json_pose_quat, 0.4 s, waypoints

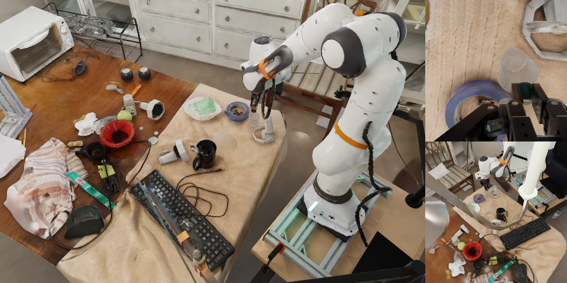R 442 -139 108, -1 0 -100, -45 89 0, 17. Camera -86 720 1139, 41 -46 -79, -75 -67 0
{"arm": {"position": [0.442, -0.139, 0.108], "rotation": [0.005, 0.233, -0.972, -0.001], "gripper": 0.017}}

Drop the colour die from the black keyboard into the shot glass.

{"arm": {"position": [0.439, -0.143, 0.111], "rotation": [0.003, 0.244, -0.970, -0.002], "gripper": 0.000}}
